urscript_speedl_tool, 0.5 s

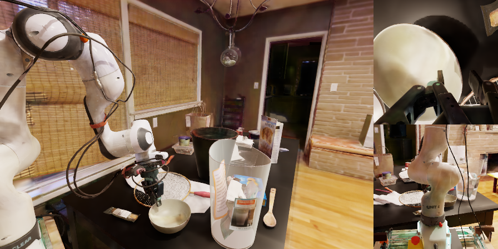R -126 486 667, 21 94 -25, -67 33 67, 40. Camera 553, 0 22 98, 100 0 0

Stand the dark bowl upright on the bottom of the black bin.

speedl(in_tool([0.000, -0.001, -0.002, 0.01, 0.00, 0.00]), a=5)
rq_move(140)
